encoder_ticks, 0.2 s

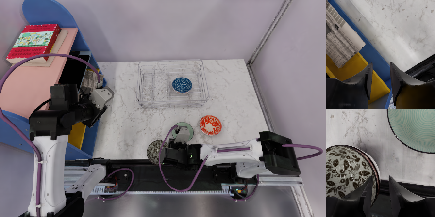R joints 82 85 47 -29 34 81, 101 -2 60, 59 26 -76, 2 -95 -31, 27. L joints 1 54 79 -77 10 44, 196 302 284, 60 -18 -78, -62 -72 -32, 29. Camera -112 13 858, 50 3 -87, 0 -100 -3
2984,3017,2579,1716,2438,2970,27,2056,2663,2948,1175,2164,2548,29

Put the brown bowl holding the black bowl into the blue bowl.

2973,3016,2572,1747,2409,2943,14,2056,2663,2948,1175,2164,2548,30
